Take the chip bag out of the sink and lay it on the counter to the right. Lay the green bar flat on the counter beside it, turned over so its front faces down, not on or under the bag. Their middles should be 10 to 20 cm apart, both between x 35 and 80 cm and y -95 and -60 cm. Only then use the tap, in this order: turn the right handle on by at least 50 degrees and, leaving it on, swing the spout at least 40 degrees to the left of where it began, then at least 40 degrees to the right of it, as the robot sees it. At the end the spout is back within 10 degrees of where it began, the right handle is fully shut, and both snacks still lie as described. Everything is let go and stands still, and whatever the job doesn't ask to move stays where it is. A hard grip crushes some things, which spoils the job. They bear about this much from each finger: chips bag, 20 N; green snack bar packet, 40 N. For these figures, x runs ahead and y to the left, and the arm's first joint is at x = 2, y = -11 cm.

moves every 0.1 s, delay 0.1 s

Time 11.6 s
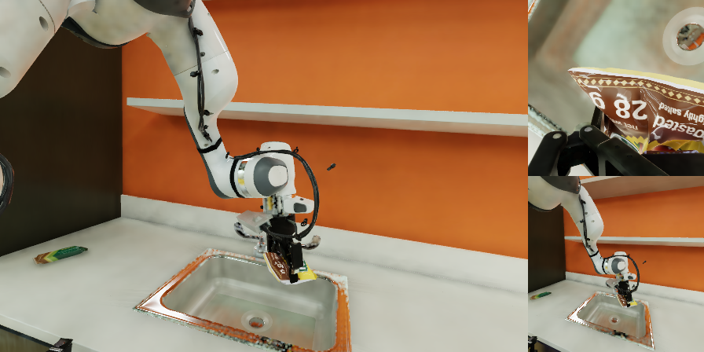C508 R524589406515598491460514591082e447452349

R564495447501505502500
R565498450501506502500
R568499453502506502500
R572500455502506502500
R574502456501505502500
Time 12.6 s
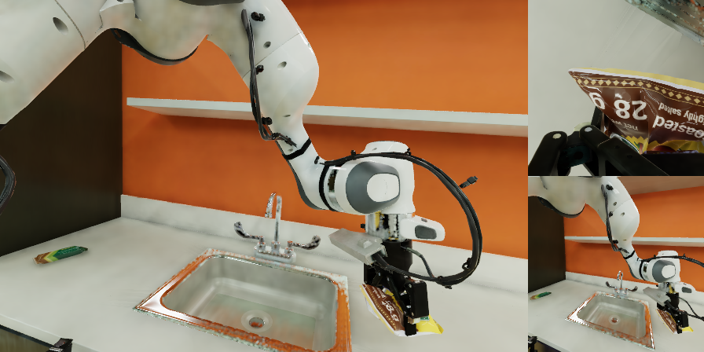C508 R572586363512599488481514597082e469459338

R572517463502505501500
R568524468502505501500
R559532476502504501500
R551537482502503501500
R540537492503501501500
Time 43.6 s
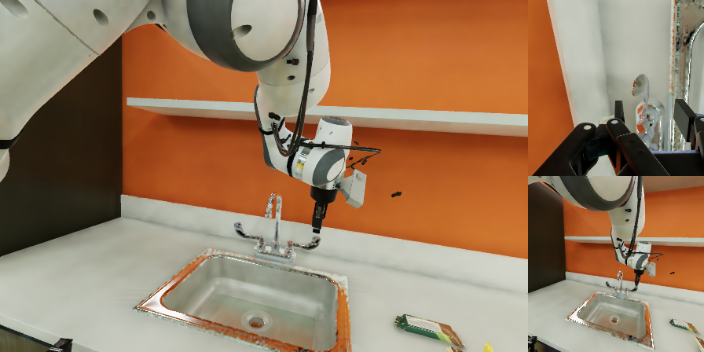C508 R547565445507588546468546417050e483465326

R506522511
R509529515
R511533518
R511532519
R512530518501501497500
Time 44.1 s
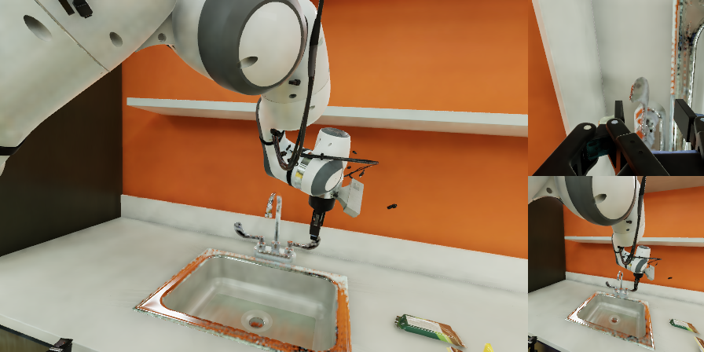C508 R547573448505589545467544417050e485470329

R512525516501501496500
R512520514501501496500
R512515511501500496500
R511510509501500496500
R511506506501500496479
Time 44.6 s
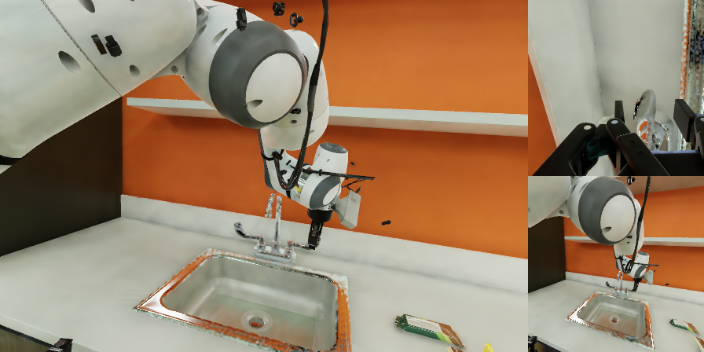C508 R547581453505589546467545417050e486477333

R510503504500501496479
R509502503500501496481
R508501502500501496491
R507501501500501496500
R507501501500501496500
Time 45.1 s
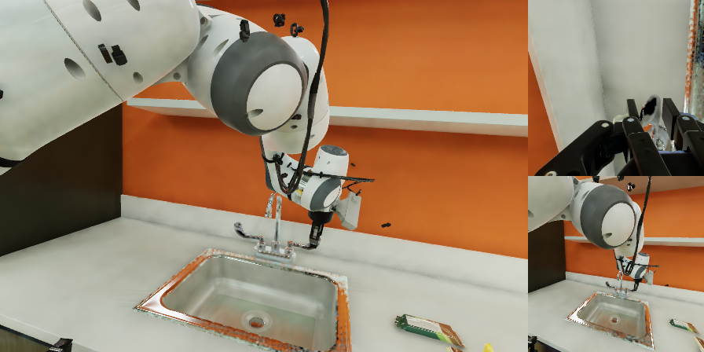C508 R549582454505589546468545417028e487479334

R506501501500501497500
R504501501
R502501501
hold
hold
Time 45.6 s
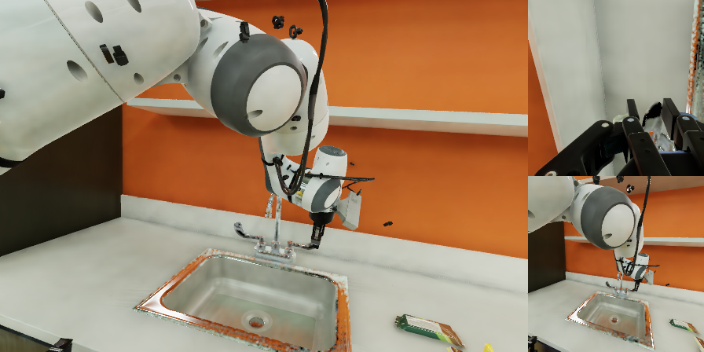C508 R550582454508588546469546417028e487479335

R499500498500503502500
R498499495501506503500
R495499490501512507500
R491500485502518510500
R484500478502525514500
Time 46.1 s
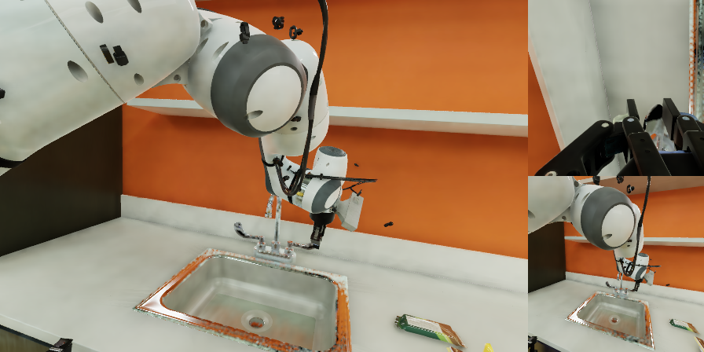C508 R551583453509588547458546421028e486478335

R478498472502529517500
R473496468502532518500
R469495466501533519500
R466495466500534519500
R463495467500534520500
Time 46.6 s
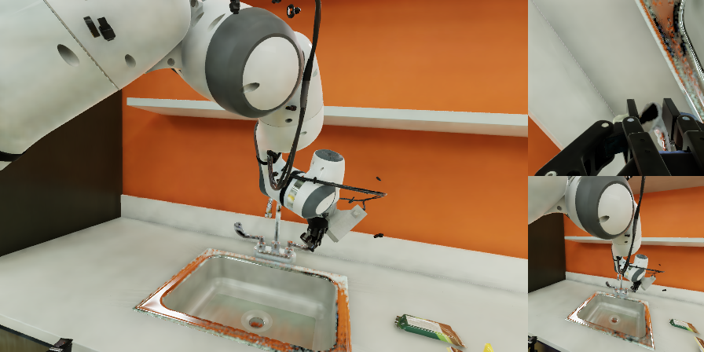C508 R547583449509587549426539444028e484474334

R460496469500534520500
R459496472501534520500
R460497474500532518500
R462497477500529517500
R468497480499522513500
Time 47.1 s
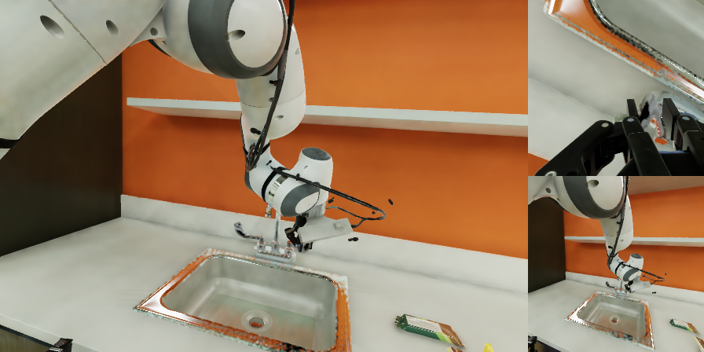C508 R537583444509587548403518486028e479465334

R473497482499516510500
R480497483499510506500
R485497485499506504500
R488498485498503502500
R490498486498501502500
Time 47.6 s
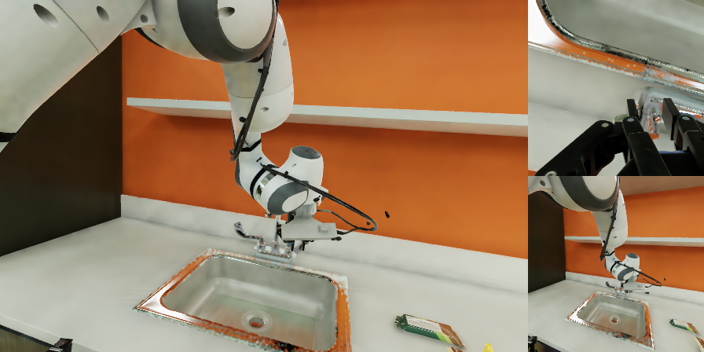C508 R533583443509587548401511499028e476462335

R490498487
R490497488
R490497489
R492498491
R495499494
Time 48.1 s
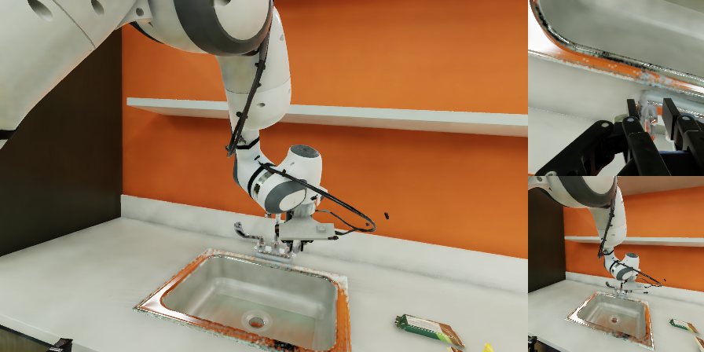C508 R531582441509588547400509501028e474460334

R498500497
hold
R501502501
R501502501
R501502501
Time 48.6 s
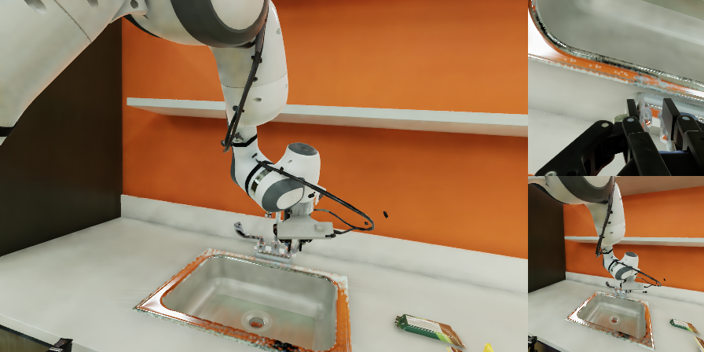C508 R530582439508588546400509500028e473459334

R501501502
R501501502
R502501502
R502501502
R502500503
R502500503
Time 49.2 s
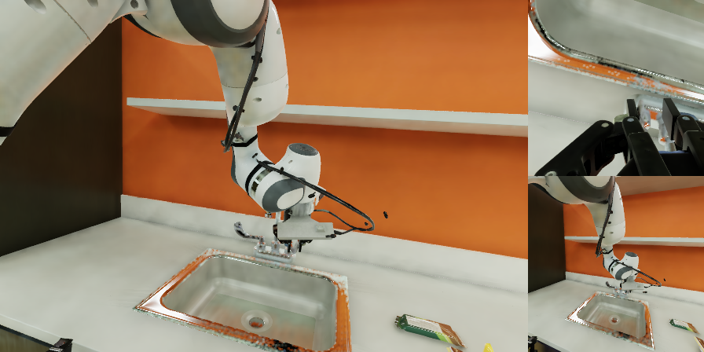C508 R530582439508589546400509499028e473459334

R502500503
R502500503501500500517
R501501503501500500517
R501501503501500500515
R500501502500500500505
R500501502
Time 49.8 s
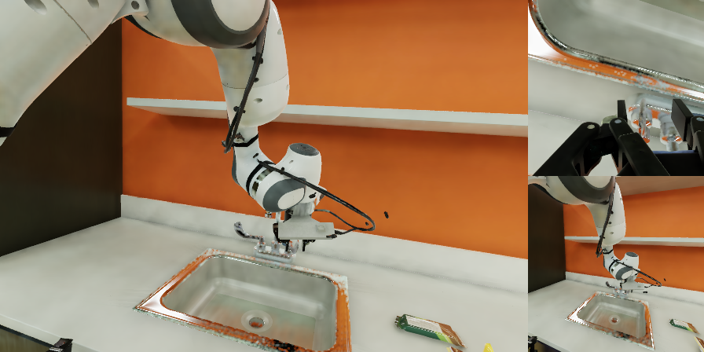C508 R530582439508588546400509499046e474459334

hold
hold
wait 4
R499497499
R499494497
R499486492
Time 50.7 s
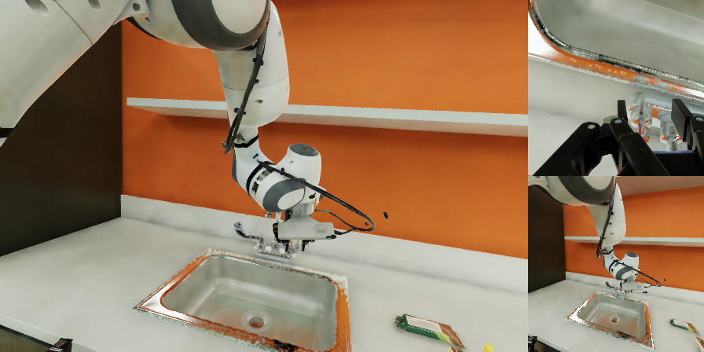C508 R530582440508588546400509499045e473459333

R499479488
R496466484500502500500
R492456480500503501500
R485443480501507502500
R479434481501511502500
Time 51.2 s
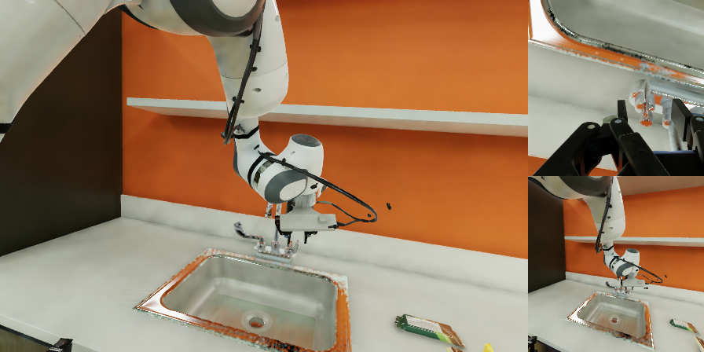C508 R531574440509587548400509501045e471455331

R472426485502516503500
R467421489502520503500
R459428493503522503500
R454437496503523503500
R452456496503522504500
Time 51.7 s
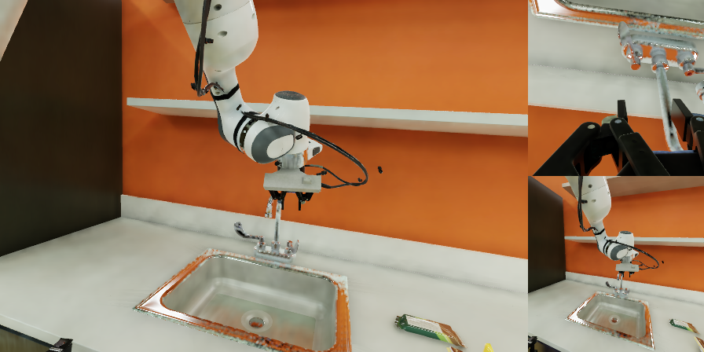C508 R522546443516585551402506520045e455442326

R454471496502521503500
R465485493501517502500
R475492492501514501500
R488497490501510500500
R497498489501507499500
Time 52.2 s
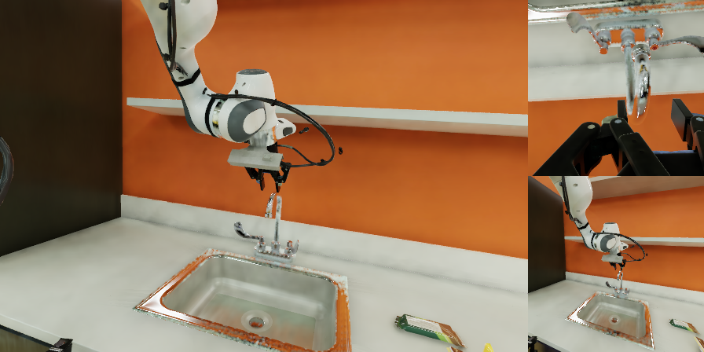C508 R508538446520585549407502536045e443436325

R501499489501505499500
R501498489501504499500
R500498490501504498500
R499498491501503498500
R498498491
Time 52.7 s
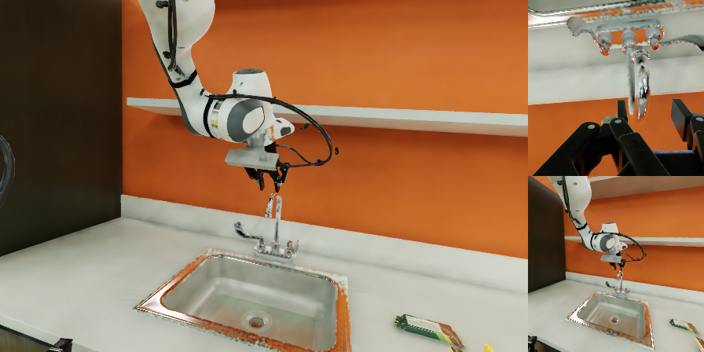C508 R508538445522584549408502539045e442436324

R498498493
R499498496
hold
hold
R501501502
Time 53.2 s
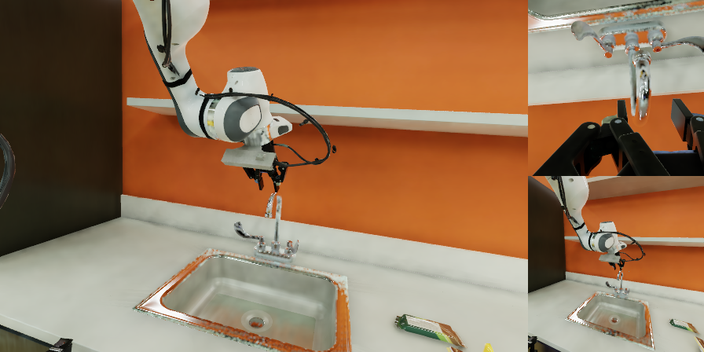C508 R508537443524584549409503541045e440435323

R501502502
R501502502
R501502502
R501502502
R501502502
R501502502
R501502502
R501501502
R501500502
R501499502
R501499502
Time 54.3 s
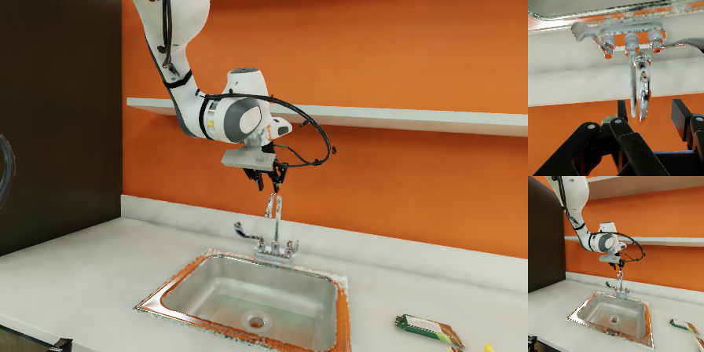C508 R508538443524584549409503541045e440435323

R501499502
R502502504
R502505505
R504512509500501501500
R505518512
R507524516
R508527519
R508526519501502501484
